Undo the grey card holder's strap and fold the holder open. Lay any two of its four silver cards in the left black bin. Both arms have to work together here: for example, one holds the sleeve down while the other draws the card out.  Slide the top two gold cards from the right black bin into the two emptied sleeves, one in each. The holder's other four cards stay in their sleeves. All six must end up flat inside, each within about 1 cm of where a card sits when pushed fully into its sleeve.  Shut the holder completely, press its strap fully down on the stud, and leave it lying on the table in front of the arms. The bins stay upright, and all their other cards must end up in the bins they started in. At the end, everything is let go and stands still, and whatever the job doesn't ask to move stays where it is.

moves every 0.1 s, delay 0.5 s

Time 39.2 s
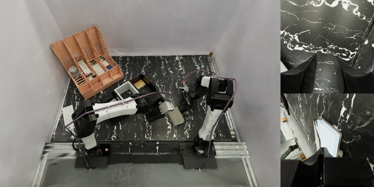C559 R555728355420557480554582521000 L520715336547588513527500404033

R462508495502504501500 L497507499
R464512498503503502500 L496506498
R469512501504503502500 L496504498
R474510503505503502500 L496503498
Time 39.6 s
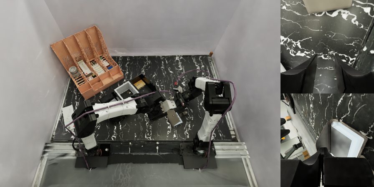C559 R544725349421557477554582519000 L523714338551585514527500404033

R478510503507504495500 L497502499
R481510502509503489500 L498501499
R486508502509503488500
R491509505511503485500
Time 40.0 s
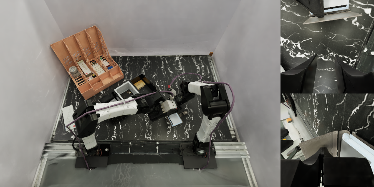C559 R536729346421557476554582517000 L523715338550585514527500404033

R495512507510504484500
R496514505509503483500
R496512504509503485500
R498512505509503487500
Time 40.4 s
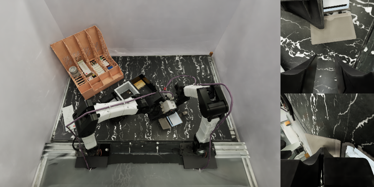C559 R530732344425562477559579518000 L523715338550586514527500404033

R499511507509503488500
R498510507509503489500
R498508506508502492500
R499505507508502495500
